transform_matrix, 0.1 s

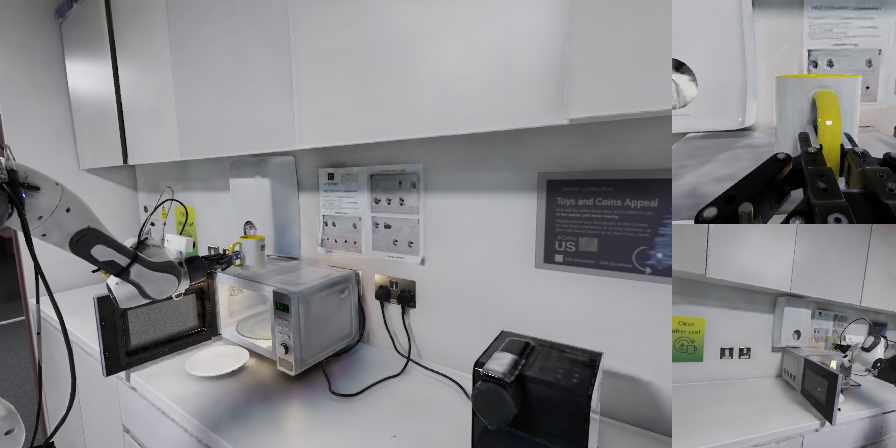R 641 115 341, 98 -14 11, -14 -99 0, 14. Camera -82 -803 580, 79 59 -14, 60 -80 -4
matrix: -0.107 -0.145 0.984 0.641 0.015 -0.989 -0.144 0.115 0.994 -0.001 0.108 0.341; gripper: 0.014

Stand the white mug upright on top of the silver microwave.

matrix: -0.121 -0.152 0.981 0.682 0.005 -0.988 -0.152 0.111 0.993 -0.014 0.120 0.325; gripper: 0.000
